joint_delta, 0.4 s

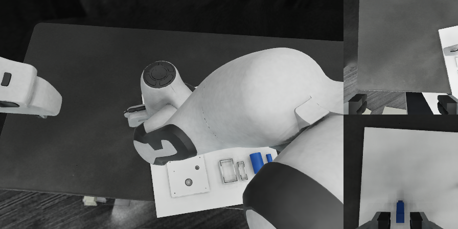R joints 33 30 4 -129 -6 159 73, 419 73 42, 0 0 -100, 24 -97 0, 21. L joints 6 -37 9 -156 7 121 57, 329 344 325, 1 1 -100, -4 -100 -1, 78. Camera 150 41 807, 35 1 -94, 3 -100 0

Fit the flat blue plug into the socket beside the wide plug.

R503518497506497514502502
